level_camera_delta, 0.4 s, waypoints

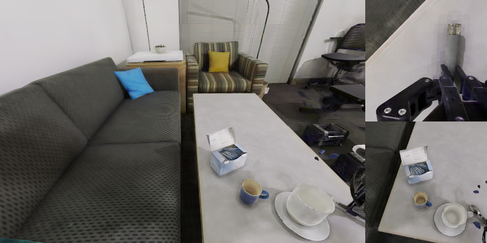R 520 486 229, 1 100 1, -72 1 -69, 14. Camera 511, -1 55 84, 100 2 0

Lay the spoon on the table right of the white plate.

R494509504500502500487
